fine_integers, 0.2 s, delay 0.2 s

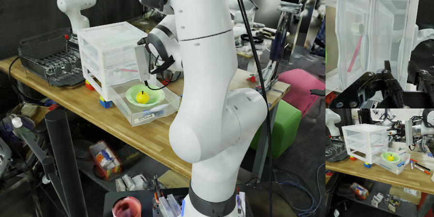R 698 178 288, 82 52 -25, 21 14 97, 29. Camera -531 169 793, 84 -7 -54, -8 -100 0
69834,17785,28781,10060,18467,14205,2932

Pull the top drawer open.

69973,18259,28642,9826,18181,14585,2989
